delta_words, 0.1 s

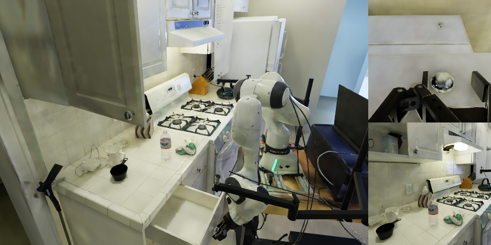R 154 910 706, -43 88 21, -44 0 -90, 61. Camera 780, 0 43 90, 100 0 0

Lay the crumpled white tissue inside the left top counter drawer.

R right 18 up 63 away 9 tipnear 1 tipright 1 close 1
